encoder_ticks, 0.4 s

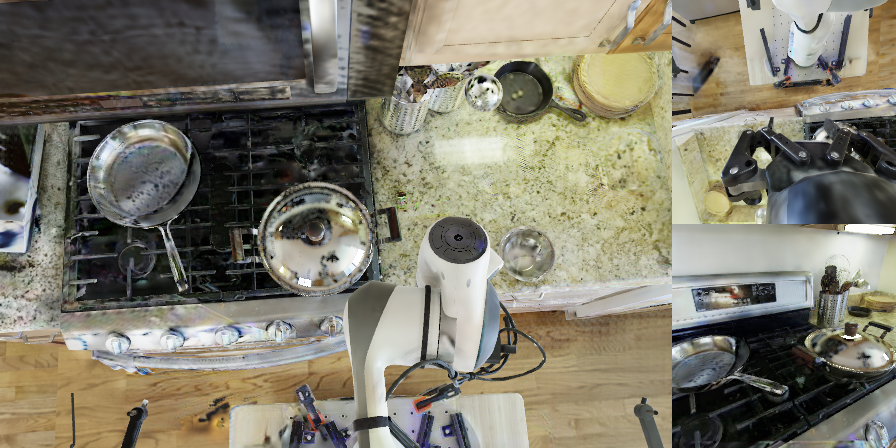R joints -7 -41 -3 -137 -8 84 -3, 266 -85 408, -21 -7 -97, 11 99 -9, 88. Camera 190 93 1421, 25 -2 -97, -5 -100 0
1965,1578,2012,490,1958,3007,2014,88

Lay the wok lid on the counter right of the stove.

2018,1642,2088,424,2039,3221,2120,81
